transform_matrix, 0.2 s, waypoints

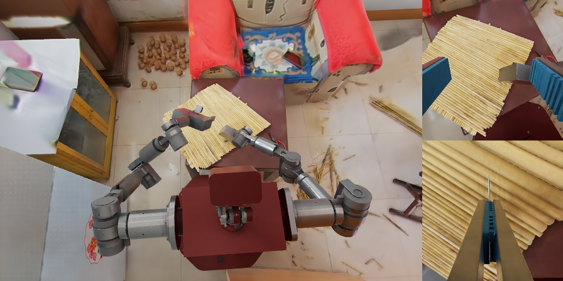R 446 -52 55, 20 27 -94, -49 -81 -33, 0. L 459 59 376, 46 -42 -78, -49 -85 17, 73. Camera -20 50 1416, 33 -1 -95, -6 -100 -1
right matrix: 0.848 -0.492 0.196 0.446 -0.529 -0.806 0.265 -0.052 0.028 -0.329 -0.944 0.055; gripper: 0.000
left matrix: 0.741 -0.491 0.457 0.459 -0.305 -0.854 -0.422 0.059 0.598 0.173 -0.783 0.376; gripper: 0.073

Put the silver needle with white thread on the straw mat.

right matrix: 0.845 -0.496 0.197 0.449 -0.533 -0.803 0.267 -0.048 0.025 -0.331 -0.943 0.053
left matrix: 0.741 -0.492 0.458 0.459 -0.305 -0.854 -0.422 0.057 0.598 0.173 -0.782 0.377; gripper: 0.074
